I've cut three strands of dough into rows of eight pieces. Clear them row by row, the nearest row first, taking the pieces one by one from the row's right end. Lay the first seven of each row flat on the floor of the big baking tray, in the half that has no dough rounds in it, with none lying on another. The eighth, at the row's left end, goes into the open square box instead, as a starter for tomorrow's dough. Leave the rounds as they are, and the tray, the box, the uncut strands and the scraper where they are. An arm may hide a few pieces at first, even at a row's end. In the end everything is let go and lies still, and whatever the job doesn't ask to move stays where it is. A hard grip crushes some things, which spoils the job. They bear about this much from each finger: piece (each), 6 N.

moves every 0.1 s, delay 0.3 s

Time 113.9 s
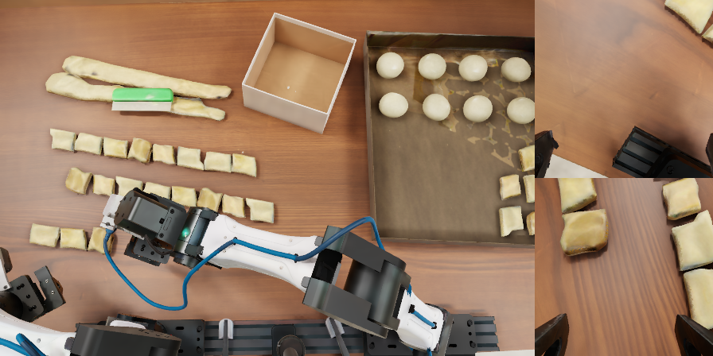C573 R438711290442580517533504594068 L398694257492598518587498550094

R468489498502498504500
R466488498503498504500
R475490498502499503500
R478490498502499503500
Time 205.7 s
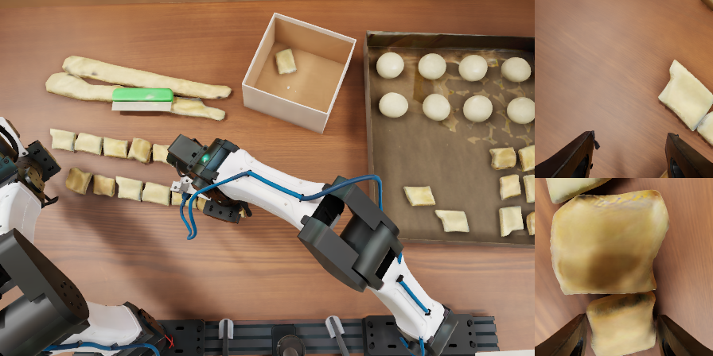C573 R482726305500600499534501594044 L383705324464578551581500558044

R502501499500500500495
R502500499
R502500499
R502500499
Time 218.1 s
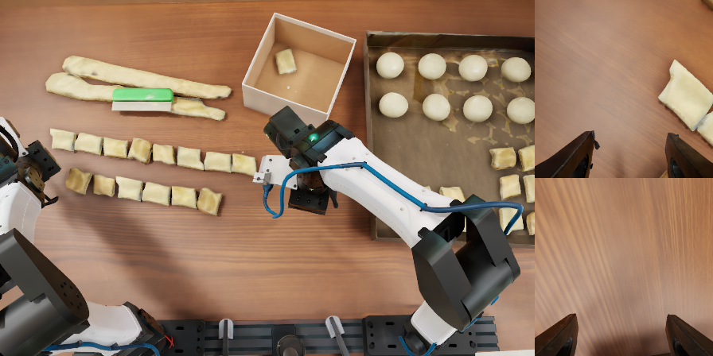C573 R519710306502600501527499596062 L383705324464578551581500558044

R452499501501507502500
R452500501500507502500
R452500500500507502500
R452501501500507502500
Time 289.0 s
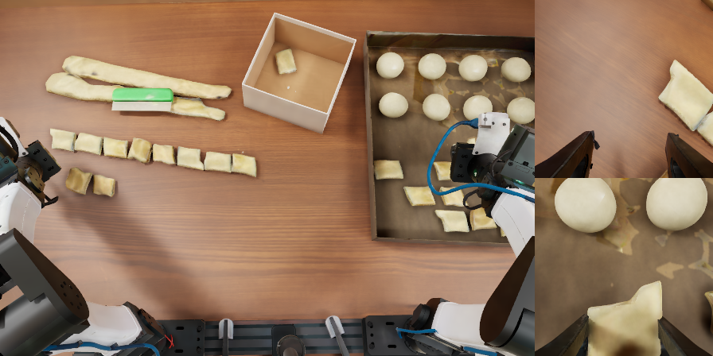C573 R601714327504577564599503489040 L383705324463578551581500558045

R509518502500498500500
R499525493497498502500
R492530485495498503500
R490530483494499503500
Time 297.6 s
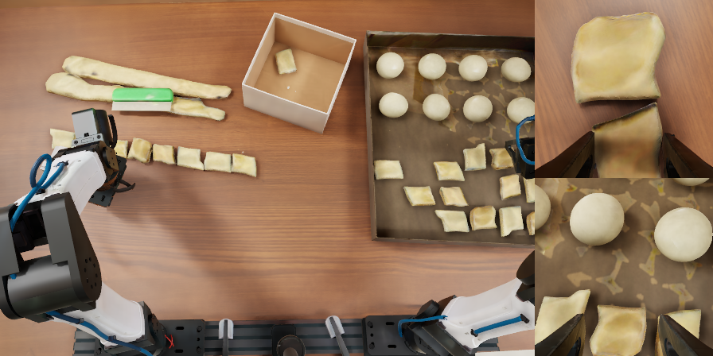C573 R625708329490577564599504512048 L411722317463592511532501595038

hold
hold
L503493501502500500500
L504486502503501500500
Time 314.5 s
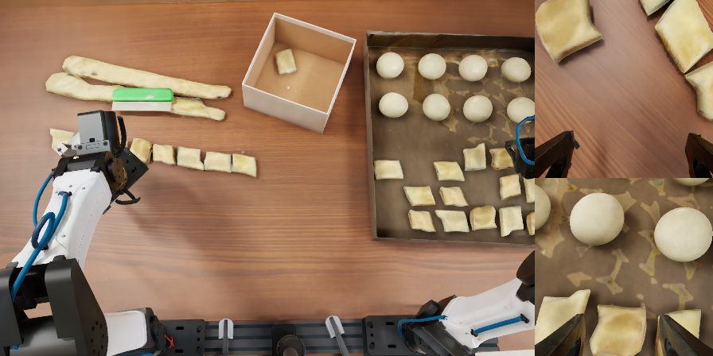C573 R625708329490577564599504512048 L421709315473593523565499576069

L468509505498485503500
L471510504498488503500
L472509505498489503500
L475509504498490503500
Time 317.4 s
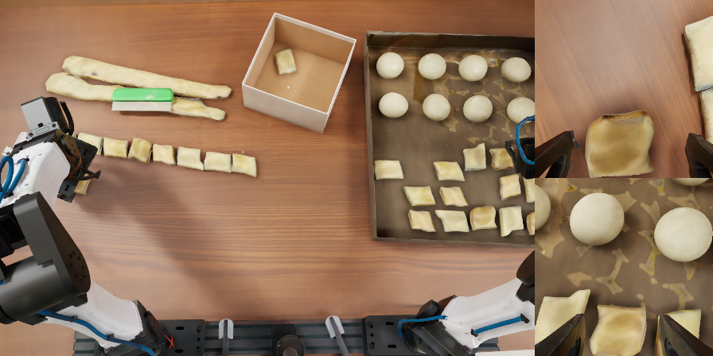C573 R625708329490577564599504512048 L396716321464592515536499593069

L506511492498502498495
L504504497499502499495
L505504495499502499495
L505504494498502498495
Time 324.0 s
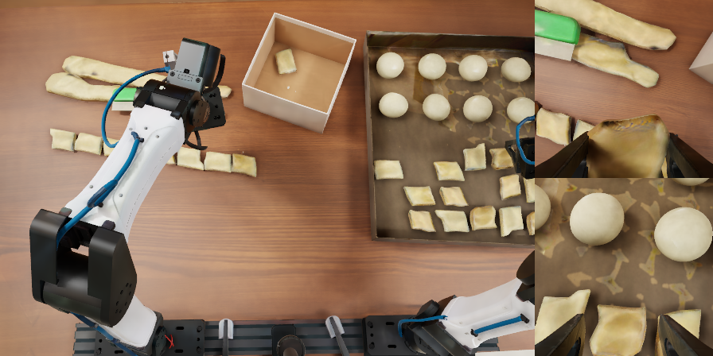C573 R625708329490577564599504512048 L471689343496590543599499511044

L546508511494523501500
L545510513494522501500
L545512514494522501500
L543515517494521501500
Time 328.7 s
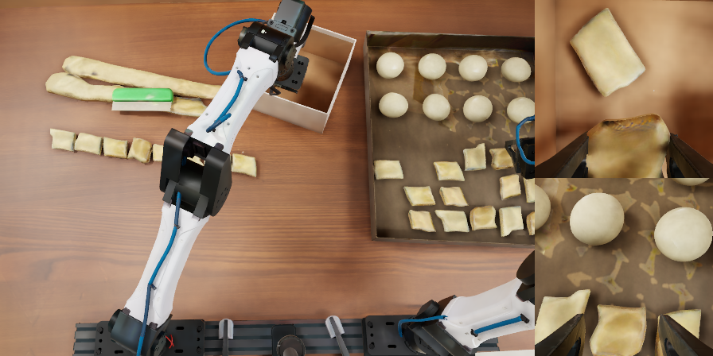C573 R625708329490577563599504512048 L509712372513593534593500464044

L512506505503500499500
L515511505503500499500
L517518502502501499500
L515529497
L510534493497500502500
L504537489494499503500
L501537489494499503500
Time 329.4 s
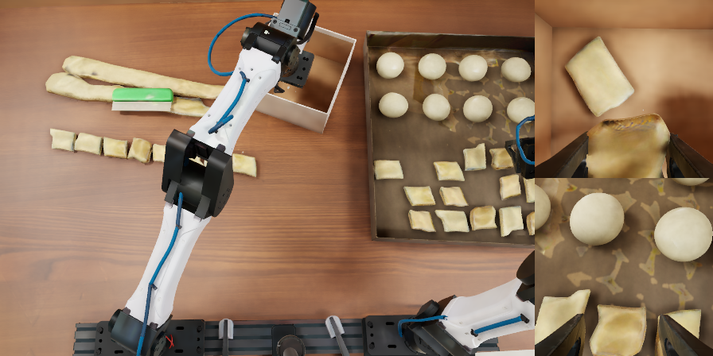C573 R625708329490577563599504512048 L513710376517590540593499463044

L501536491495499503500
L500534490495499503500
L500530490495499503500
L500523492496499503500
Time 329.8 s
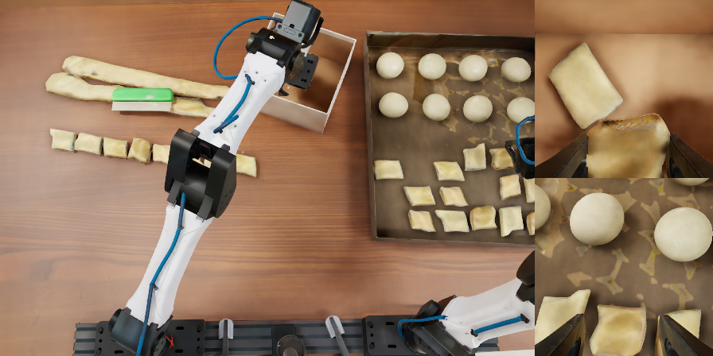C573 R625708329490577563599504512048 L515713376518590541593499462044

L501515495498498502500
L501515495498498502500
L501516495497498502500
L501516494497499502500
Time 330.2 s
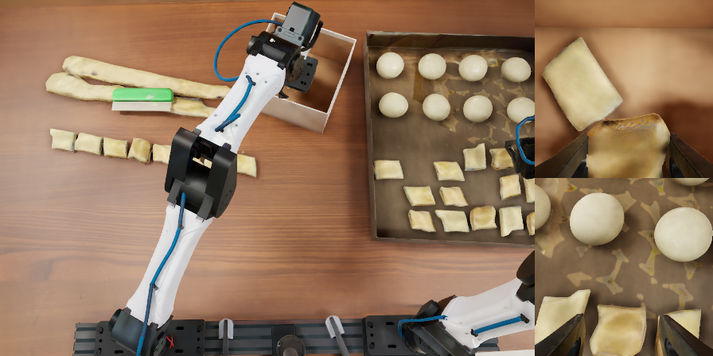C573 R625708329490577563599504512048 L515715376517590540593499462044

L501515495498499502500
L501515494498499502500
L501516494497499502500
L500516493497499502500
L500513494497499502500
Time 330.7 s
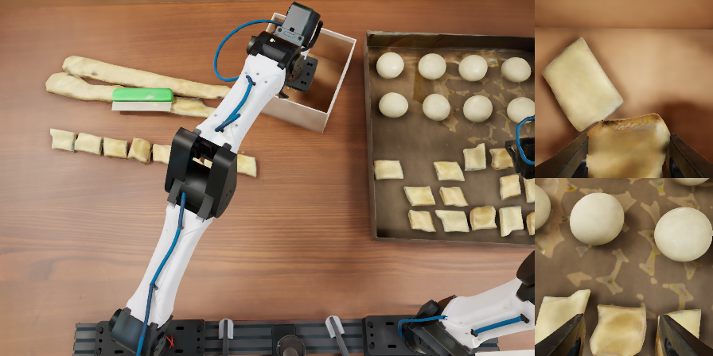C573 R625708329490577563599504512048 L515715376517590541593499463044

L498511496
L498506498
L498502499
hold
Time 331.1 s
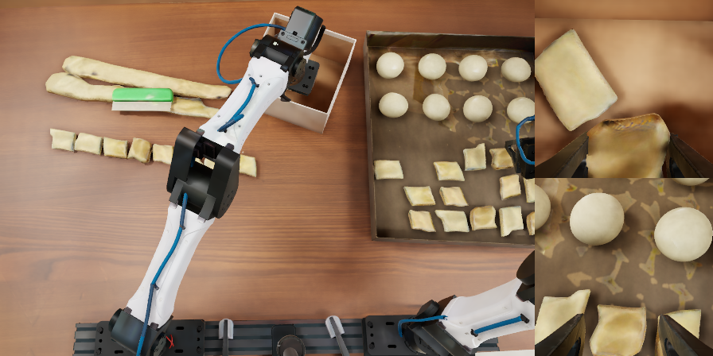C573 R625708329490577563599504512048 L516718375516590540593500463044

hold
L499499500500500500509
L499499500500500500509
L500493501501500499505
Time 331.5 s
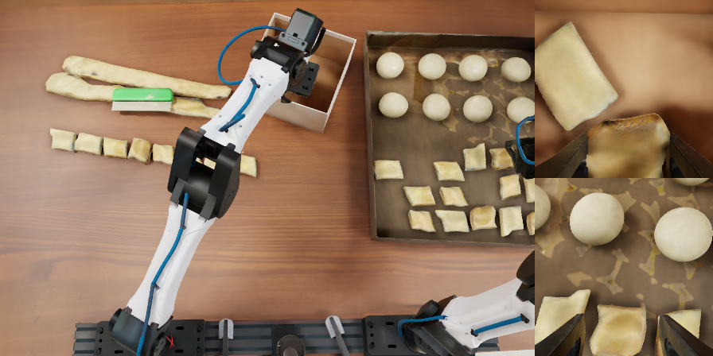C573 R625708329490577563599504512048 L516719375515591539593500464044

L501487502502500499500
L501478502503500498500
L501469503504500497500
R493499500 L501459503506500496500
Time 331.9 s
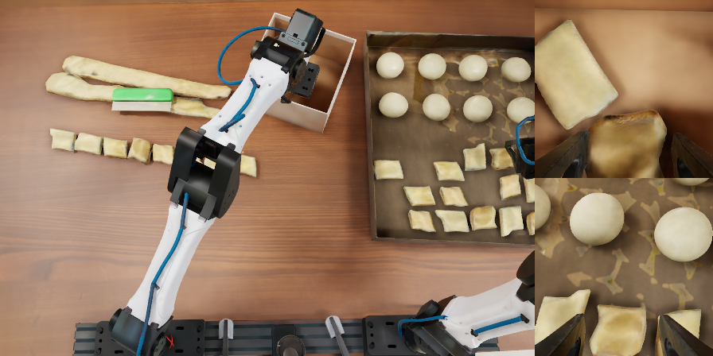C573 R625708329490577563599504512048 L516719374515591539593500464052

R487499500 L502449504507500496500
R476498499500499500500 L502442503508500495500
R466494499499498499500 L501439503508500495500
R460490500498496498500 L500441500508500496500
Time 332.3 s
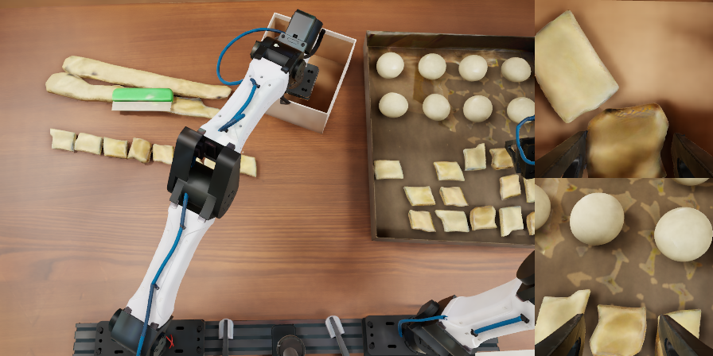C573 R625709329489577563599504512048 L515719373514592537593500464052

R459489500498495497500 L498447495506500496500
R457492497496493498500 L495452490505500497500
R456495494494493498500 L493453487505500497500
R457495495494492497500 L489449484505500497500
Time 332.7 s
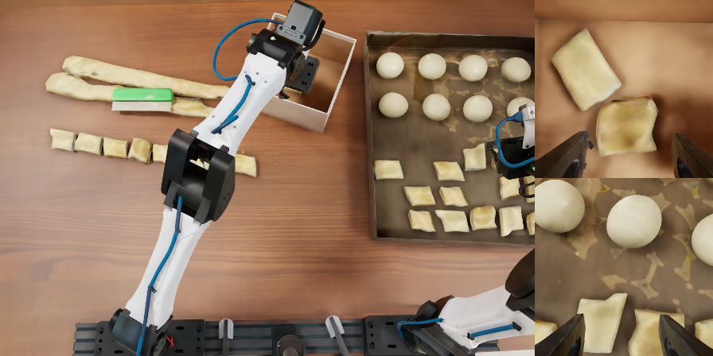C573 R614708329487577562599504516048 L514710372516590540593500464052

R457495495494491497500 L487444484507500496500
R458495495493490496500 L483442483507499496500
R458496495493490496500 L479443483507497496500
R460494496494490495500 L474450482507493496500
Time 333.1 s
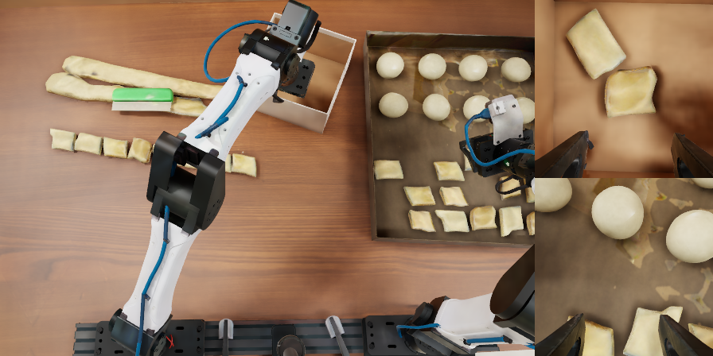C573 R600706329481581556596504527048 L511703366515591538593500464052

R461491499495489494500 L470457482508490497500
R462489500495489494500 L465467482508486497500
R463486504496488493500 L462475482508483497500
R464484506497488492500 L460481481507481497500
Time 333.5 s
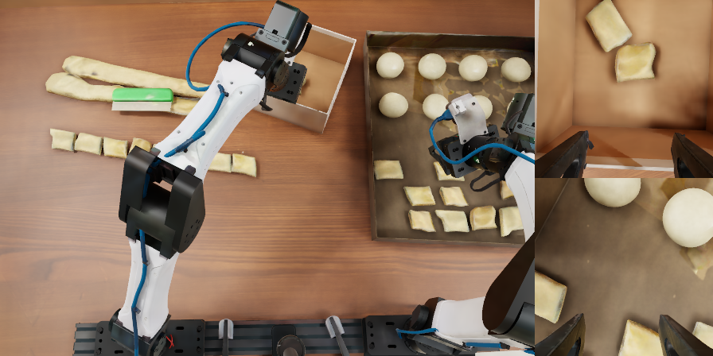C573 R584707327475586544592506540048 L505693358515590540594500466052

R463486506497488492500 L459483481507480498500
R463490505497487492500 L458483482508479498500
R463495504496487492500 L458483483509478498500
R462499503495487492500 L458484484509476498500
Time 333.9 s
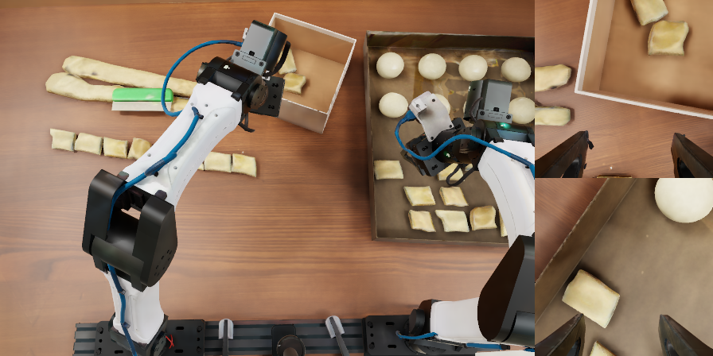C573 R570704326473591533584506554048 L494691350508589545598501480052

R462500503495487492500 L458485484509476499500
R462499504496488492500 L458486484509475499500
R462499505496488491500 L457486483509475499500
R461501504496488491500 L457486483509474499500
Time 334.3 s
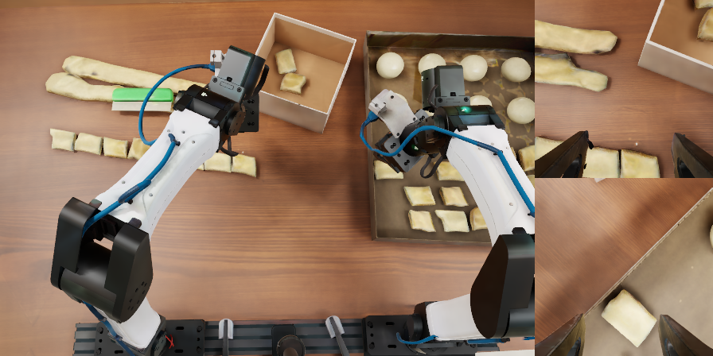C573 R555703326474594522574505567048 L482692342498588548600502501052

R461503504497487491500 L457486483510473500500
R462504504498488491509 L458488482510473500500
R462505504498488491509 L458489480509473500500
R461506504498489491505 L458490478509473501500
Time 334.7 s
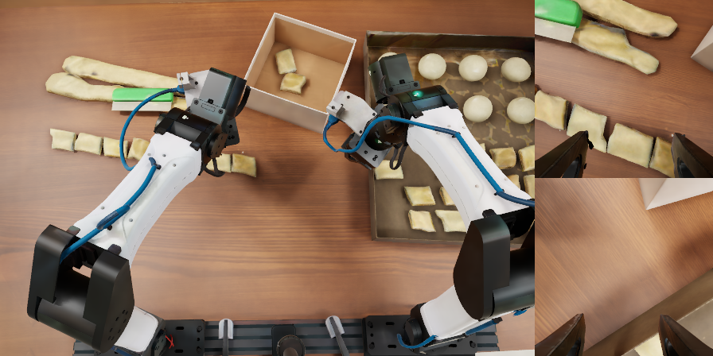C573 R541704326478597512562504578048 L470692335485586549597504524052

R461507503499489491500 L459490477509473501500
R461508503499490492500 L459491476509473502500
R461508503499490492500 L459492476509473502500
R461509504500491492500 L459492475508475502500
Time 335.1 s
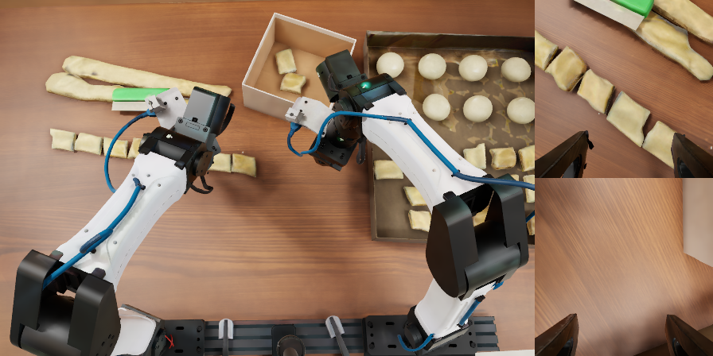C573 R527706326484599505549504587056 L458693327471583547588504548052

R460509503500491493500 L459493475508476502500
R460510503501492493500 L460493475508478502500
R460510503501492494500 L460494475507480503500
R462511503501494494500 L462495475506483503500
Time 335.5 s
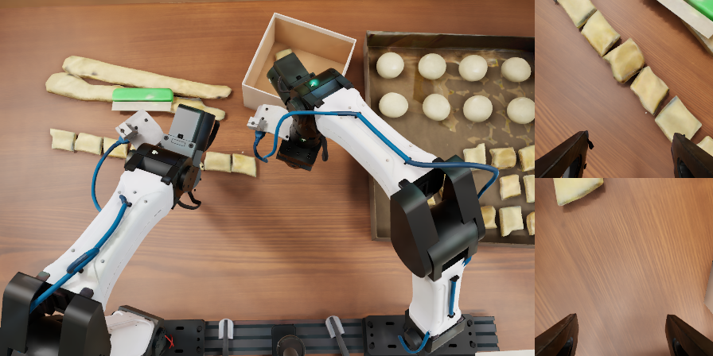C573 R513709326491600500538504592056 L446694318457581540573505568052

R467511502501496495500 L466494477506487502500
R474510503502498496500 L473494482505491502500
R480510502502499497500 L478494486504494502500
R484509503 L481495490504497502500
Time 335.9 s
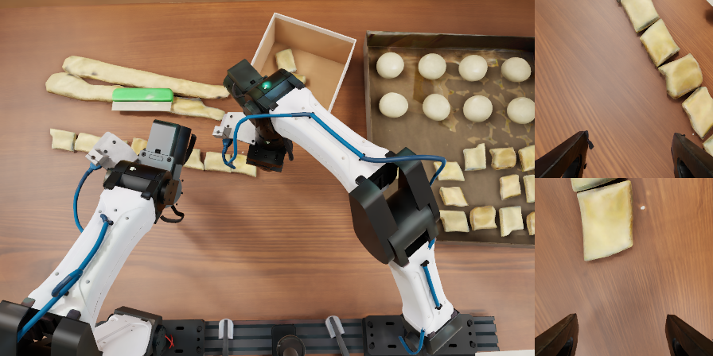C573 R500712326496600498529503596056 L435695310448579533559504581052

R486509501 L483494492504498502500
R488508501 L486493493503500502500
R491506500 L489494495
R492506501 L491494497
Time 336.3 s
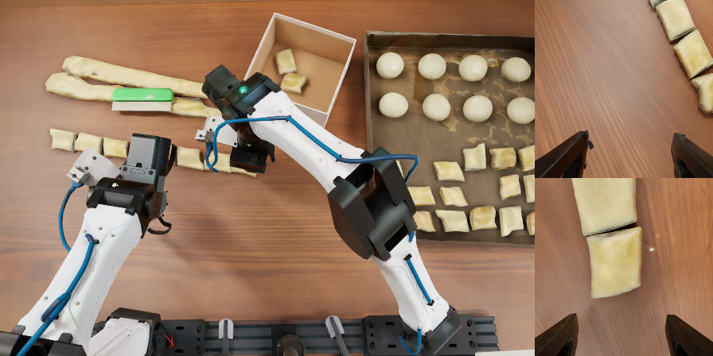C573 R493715327497600498527503596056 L428696305446578531552503585052

R492506501 L491495497
R491507500 L491495497
R490507499 L491495496
R492506499 L494495498
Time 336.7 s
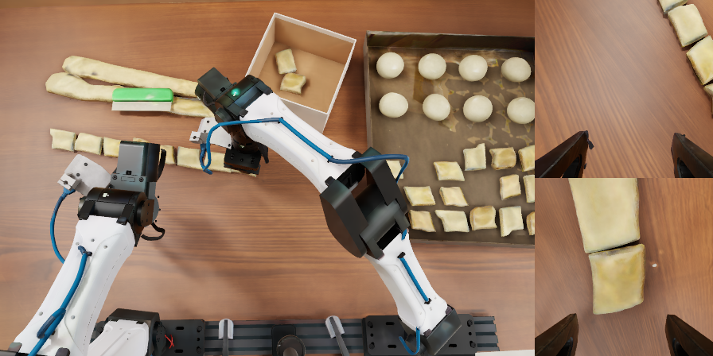C573 R491717327497600499528502596056 L425696302445578530552503586052

R495504500 L497495500
R498503501 L499495502
R498502501 L499495502
R498502501 L499495502
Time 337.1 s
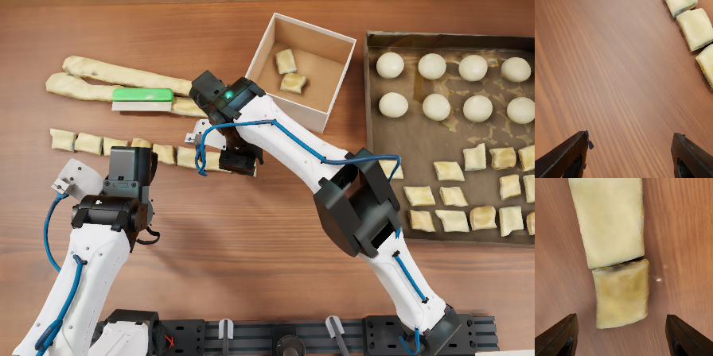C573 R488718327497600498528502596056 L423695301444577530551504586052

R499502500 L499496501
hold
hold
hold
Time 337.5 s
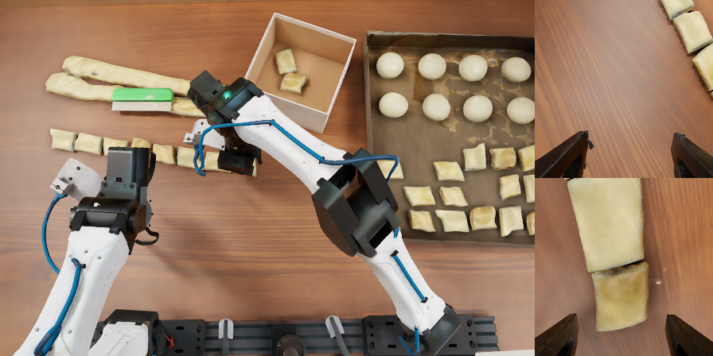C573 R488719327498600499528502596056 L423695301444577532552502585052

hold
R501511498498501499500
R503522495497501498500
R503526495497502498500
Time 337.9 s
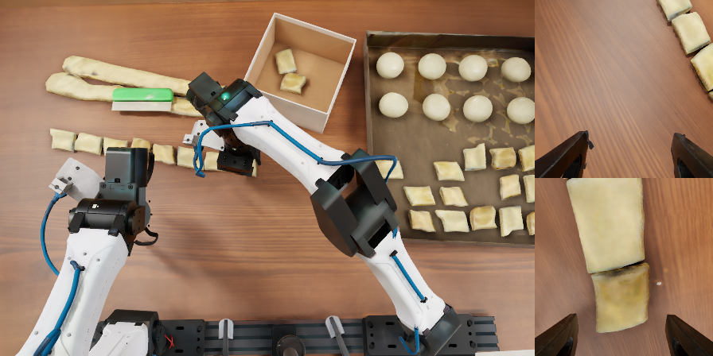C573 R488719327499600499528501596056 L423694301445577533553502585052

R504525495
R504520495
R504517494
R502508497500500500495
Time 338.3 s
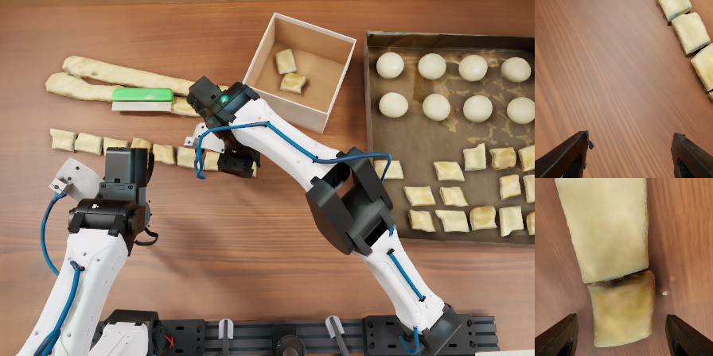C573 R488723327500600498529502596056 L423694301445577533553502585052

R500501500501500501495
R500500500501500501495
R500500499500500501495
R500500499500500501495
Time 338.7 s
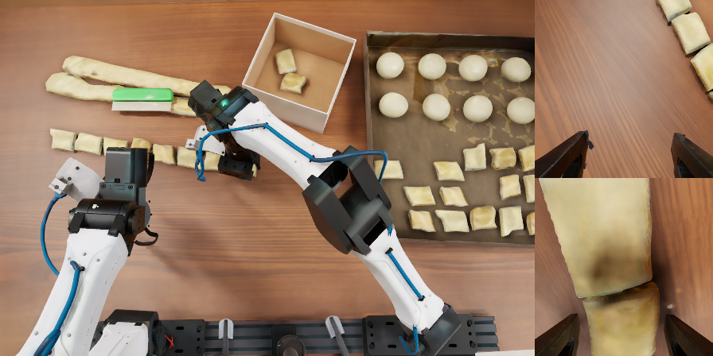C573 R488726327500600498530502595054 L423694301445577533553502585052

R501500499500500501495
R501500499500500500495
R501500499500500500495
R501500499500500500495
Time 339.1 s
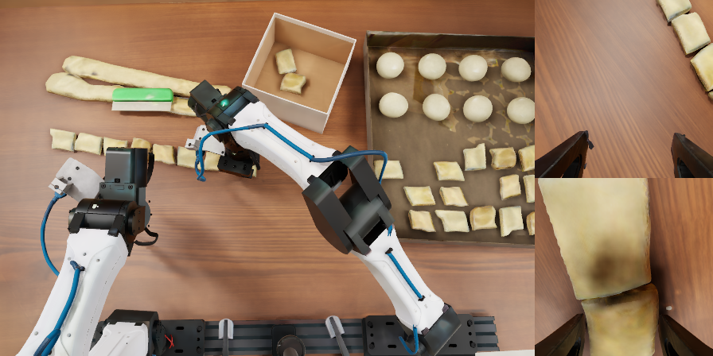C573 R488726327500600498530502595047 L423694301445577533553502585052

R501500499500500500495
R502499499500500500495
R502499500
R502498500
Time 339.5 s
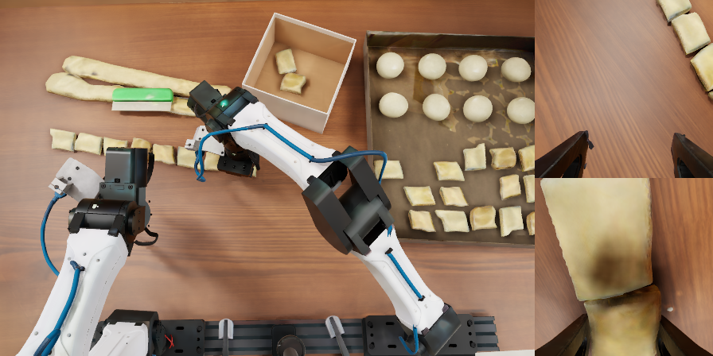C573 R487726327500600498529502596040 L423694301445577533553502585052

R502498500
R502498500
R501498500
R502491500501500501500
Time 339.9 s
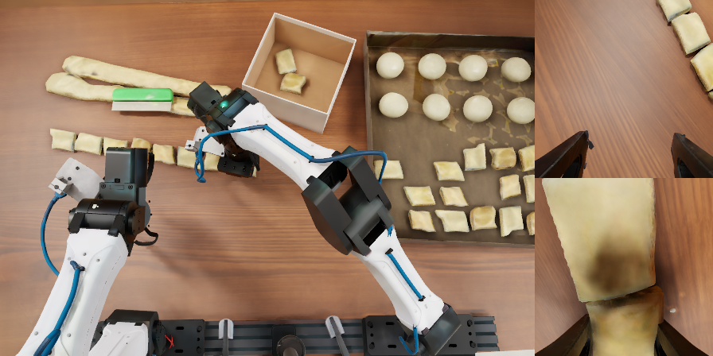C573 R487726326500600498529502596037 L423694301445577533553502585052

R502484501
R502471501503500503500
R498456503505500505500
R497458504505500505500
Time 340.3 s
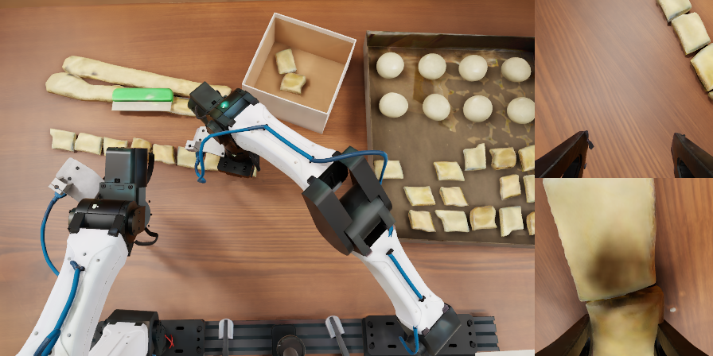C573 R488726326499600498529502596037 L423694301445577533553502585052

R496469505504500504500
R496483504503500503500
R496489504502500502500
R496489504502500502500
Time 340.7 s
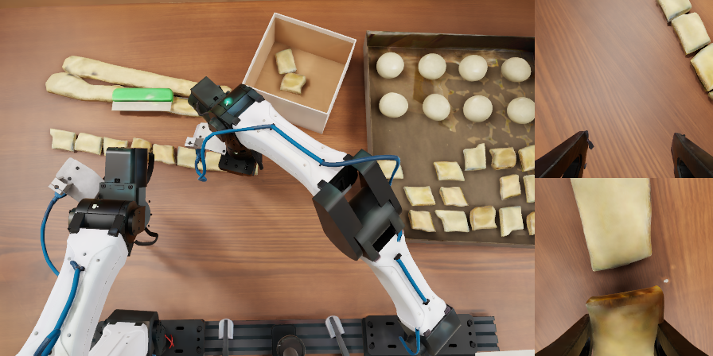C573 R488719326498600500529500596037 L423694301445577533553502585052

R496489504502500502500
R496489505502500502500
R496489505503500502500
R496491504502500502500
R498495502
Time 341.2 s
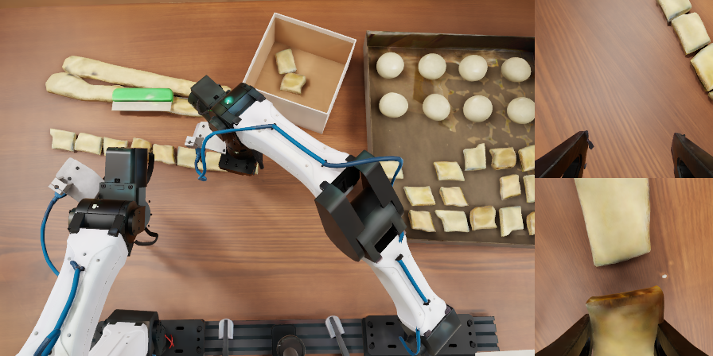C573 R488718326498600500529500596037 L423694301445577533553502585052

R498496502
R499498501
hold
hold
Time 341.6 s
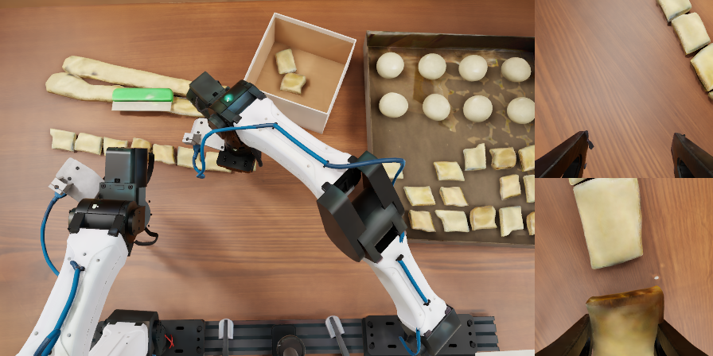C573 R487716327496600502529499596037 L423694301445577533553502585052

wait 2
R506499500
R510498500
R520496501
R530498500
R538500500499498499500
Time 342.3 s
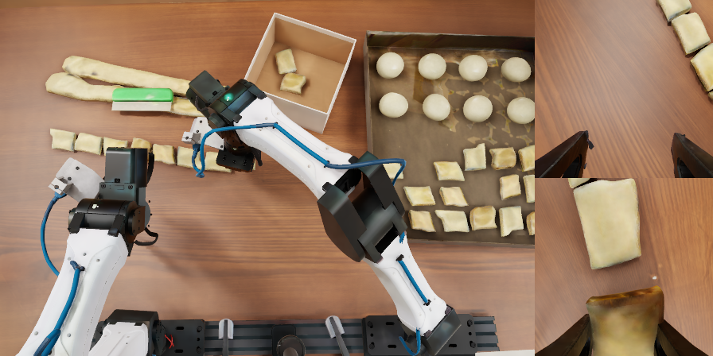C573 R487715327495600503530499596037 L423694301445577533553502585052

R542501500498497499500
R544500499498495498500
R543500500498494499500
R542500499498493499500
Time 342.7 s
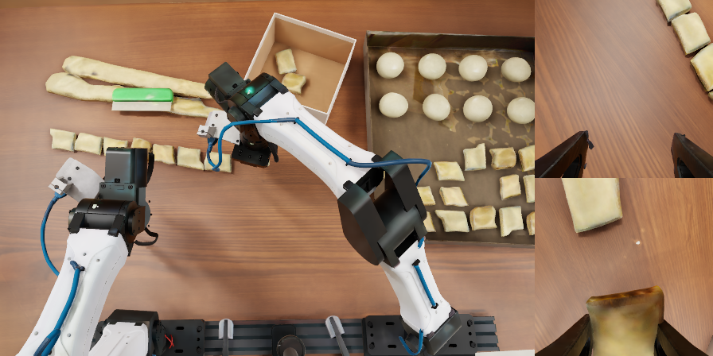C573 R496711328495600504531498595037 L423694301445577533553502585052

R542501498497493499500
R542501498497493499500
R542502497497493499500
R542502496497492499500
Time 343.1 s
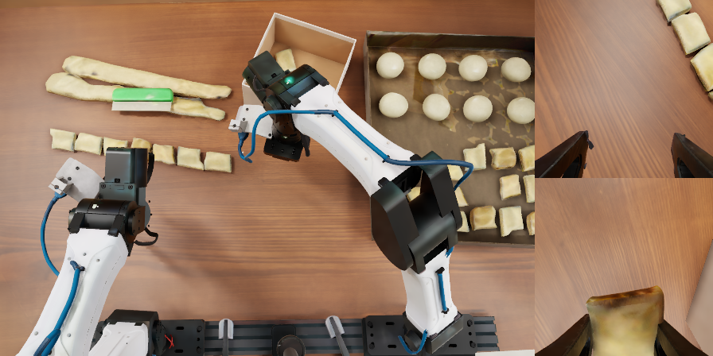C573 R511707329496600504529498596037 L423694301445577533553502585052

R541502496496492499500
R541502496496492499500
R542502495496492499500
R543504493495491499500
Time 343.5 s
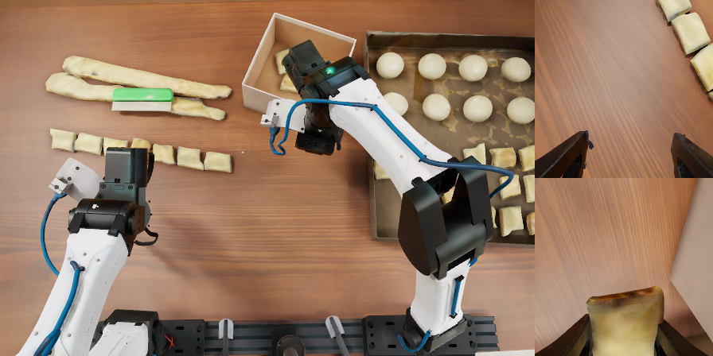C573 R525704331497600504526497596037 L423694301445577533553502585052

R542506493495491499500
R542509493495491499500
R541512492494491499500
R541513492494491499500
